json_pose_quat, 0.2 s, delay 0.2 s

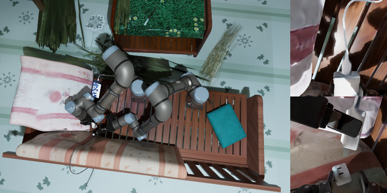R -376 524 96, -45 82 -36, 18 -32 -93, 45. L -305 565 95, -23 -35 -91, 36 -90 26, 38. Camera -464 137 1750, 25 3 -97, 12 -99 0
{"right": {"position": [-0.376, 0.524, 0.096], "rotation": [0.546, -0.800, -0.206, 0.141], "gripper": 0.045}, "left": {"position": [-0.305, 0.565, 0.095], "rotation": [0.158, 0.963, 0.163, -0.147], "gripper": 0.038}}

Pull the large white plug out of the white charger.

{"right": {"position": [-0.359, 0.501, 0.109], "rotation": [0.548, -0.799, -0.205, 0.140], "gripper": 0.044}, "left": {"gripper": 0.000}}
